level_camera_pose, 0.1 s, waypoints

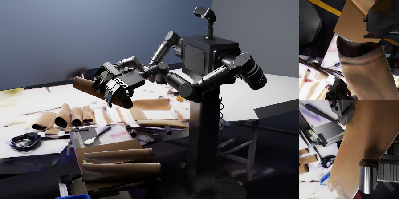R -252 552 1663, -42 88 -23, 54 45 72, 66, tips -58 -56 142, -81 -136 145, -53 -148 140, -6 -90 65. L -159 571 1612, -31 84 44, -41 30 -86, 100, tips -59 59 143, -82 171 130, -61 199 127, -11 105 32. Camera 822, 0 34 94, 100 0 0
R437638666458588477554545572066t500500500i500500500m500500500r500500500 L460643653469584544459530414100t500500500i500500500m500500500r500500500

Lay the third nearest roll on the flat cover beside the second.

R437638666457588478553544572015t499501501i500501500m501501500r500500499 L460642653469584544459530414103t500501500i501499500
